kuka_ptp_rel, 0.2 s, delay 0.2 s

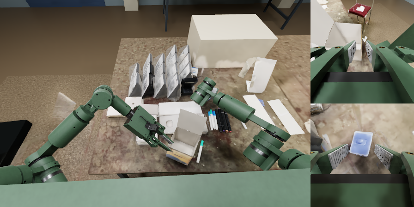R joints 145 -97 34 33 7 -70 -100, 713 -368 25, 44 -32 -84, -59 -81 0, 68. L joints -114 -101 140 -91 -53 87 52, 345 -61 164, -33 -66 -67, -90 43 1, 26. Torso joints 171. Base. Head -2 54. Camera 115 1 789, 59 -2 -81, -5 -100 -1

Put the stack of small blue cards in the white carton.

R: PTP_REL {A1 0.07, A2 -0.01, A3 0.00, A4 -0.25, A5 0.14, A6 0.04, A7 -0.08}
R: GRIP(51.6)
L: GRIP(26.3)
